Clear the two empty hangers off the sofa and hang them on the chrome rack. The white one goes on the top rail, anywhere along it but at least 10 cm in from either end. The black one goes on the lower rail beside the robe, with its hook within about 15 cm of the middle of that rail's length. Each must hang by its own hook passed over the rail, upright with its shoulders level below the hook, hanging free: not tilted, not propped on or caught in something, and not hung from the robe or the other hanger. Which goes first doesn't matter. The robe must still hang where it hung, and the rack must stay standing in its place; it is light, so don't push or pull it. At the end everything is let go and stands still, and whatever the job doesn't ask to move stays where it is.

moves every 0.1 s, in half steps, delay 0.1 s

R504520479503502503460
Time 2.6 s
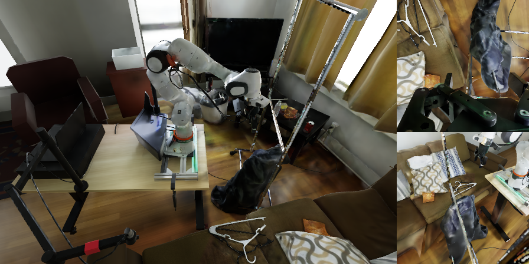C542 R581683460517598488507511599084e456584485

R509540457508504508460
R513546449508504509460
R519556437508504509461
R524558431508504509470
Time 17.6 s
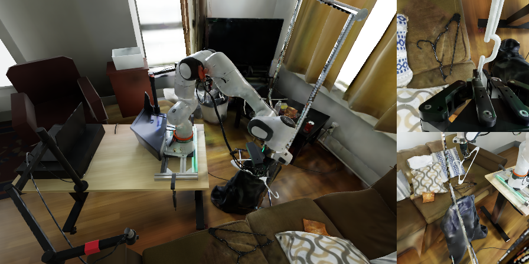C542 R575700393483598492491506599006e501587468

R488370597470486502494
R488374597468486501494
R486376598463486496494
R484378599461486495494
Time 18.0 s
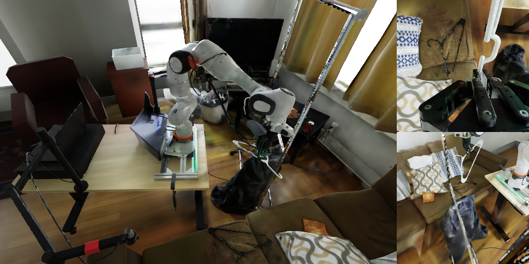C542 R577681408483596478484519597006e487582477

R483382601459486492494
R484384603456486489494
R483386601455486487494
R482386599454486485494
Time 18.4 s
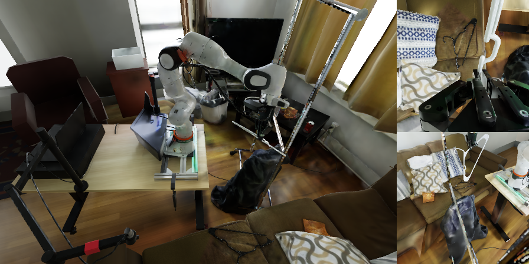C542 R577663424489591460478537590006e472582486

R483386597454486485494
R487386595452488486494
R492384593452488484494
R498384590453488483494
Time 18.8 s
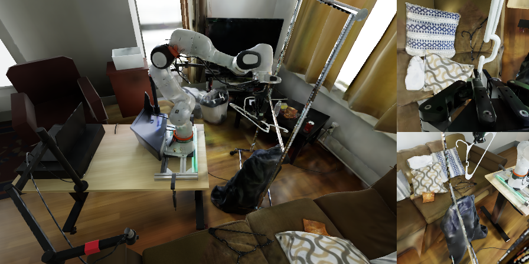C542 R577645440499581441476557579006e459584493

R507382586454488481494
R513376584454490481494
R523370582455490476494
R530368583457490475494
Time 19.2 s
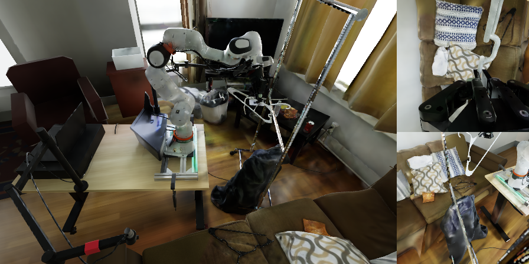C542 R578629455511566426477574563006e451587498

R537366580458490473494
R542366577459490472494
R548364575460492469494
R553364573461492467494
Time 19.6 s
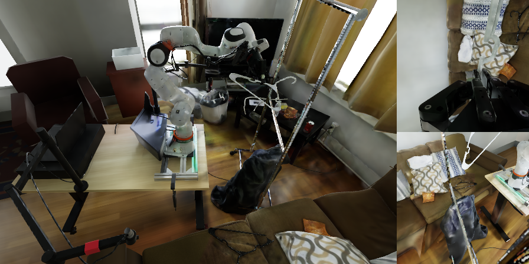C542 R582609468524548416485588546006e449589501

R561364569462492464494
R569364568464492463494
R578366564468492462494
R588366562469492459494
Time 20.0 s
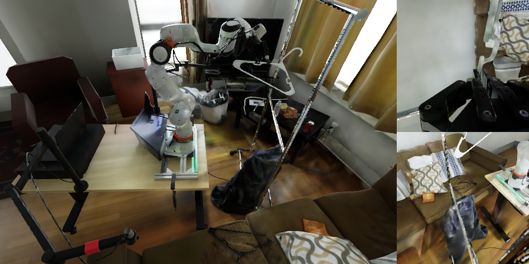C542 R588589479536527411501596529006e450589505

R596366561470490456494
R603368560472488456494
R607370556472486456494
R609370555474486455494
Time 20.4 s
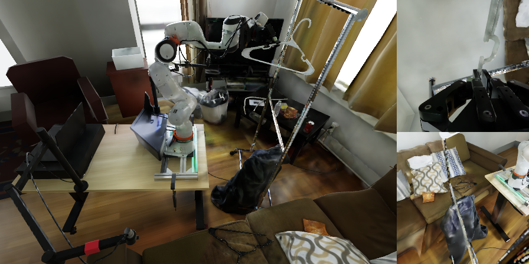C542 R598569488543504410521597514006e458588508

R599388546479486461494
R587406540484488468494
R566438526491490480494
R547464517494492487494
